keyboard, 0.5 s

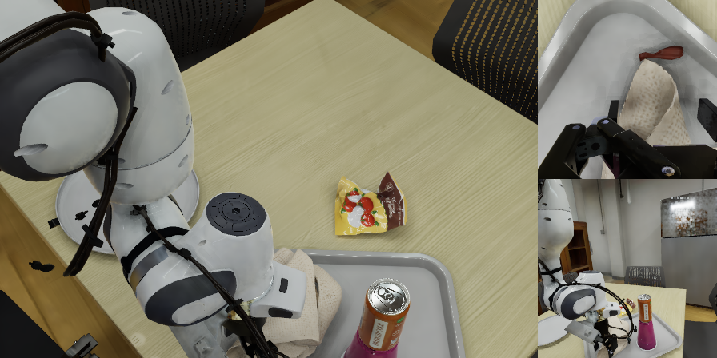R -37 953 466, 1 100 -1, -57 1 82, 73. Camera 977, 0 76 65, 100 0 0

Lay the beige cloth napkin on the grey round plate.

> w1 x62
